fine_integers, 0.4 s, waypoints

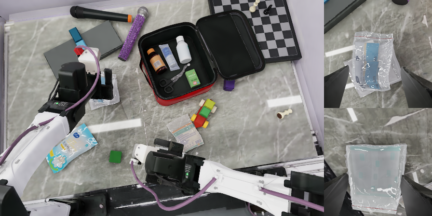R 110 -10 17, 15 39 -91, 93 -36 0, 84. L 407 183 78, 66 -18 -73, -26 -97 0, 85. Camera 146 -5 767, 20 -2 -98, -14 -99 -1
11043,-963,1690,-23498,-16163,-5212,8435,40719,18308,7788,28055,-3704,11140,8500

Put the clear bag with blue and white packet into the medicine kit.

11055,-925,1688,-23471,-16162,-5224,7778,40736,18301,7811,28042,-3727,11128,8500
